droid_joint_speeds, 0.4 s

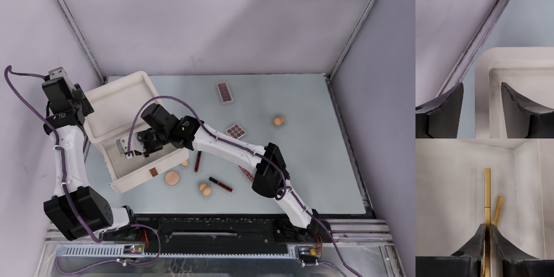R joints 64 129 128 -37 -22 -53, 236 258 207, -1 82 -57, 79 36 49, 6. L joints 23 77 75 -30 -7 -4, 355 475 271, 74 43 -51, 50 -86 0, 44. Camera -175 7 949, 51 3 -86, 1 -100 -2

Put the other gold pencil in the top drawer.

[0.02, 0.07, 0.00, 0.07, 0.02, 0.01, 1.00, 0.00, 0.00, 0.00, 0.00, 0.00, 0.00, 0.48]
